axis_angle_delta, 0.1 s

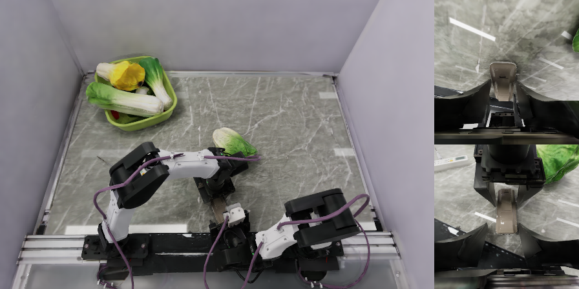R 91 -27 26, 89 36 -29, 38 -93 -2, 77. L 162 -7 19, 12 8 -99, 38 -93 -3, 61. Camera -191 19 969, 51 -3 -86, -1 -100 3

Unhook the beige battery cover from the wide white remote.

right position: 0.1 -0.6 -0.8; rotation: -0.80 0.45 0.38 2.5; gripper: 7.8
left position: 0.1 -0.1 3.5; rotation: -0.65 -0.54 -0.54 1.7; gripper: 6.1
